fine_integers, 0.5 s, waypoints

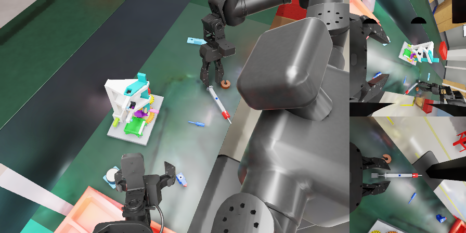R 277 -352 66, -24 21 -95, 63 77 1, 42. L 296 137 191, 40 -58 -71, -82 -57 0, 108. Camera 101 321 886, 25 -46 -85, -88 -47 0
27746,-35238,6557,-9527,-26680,-1637,4219,29576,13676,19068,23222,-12105,9494,10752

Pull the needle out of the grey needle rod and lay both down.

27015,-34595,4214,-9471,-26698,-1645,4210,29560,13665,19066,23214,-12115,9500,10777
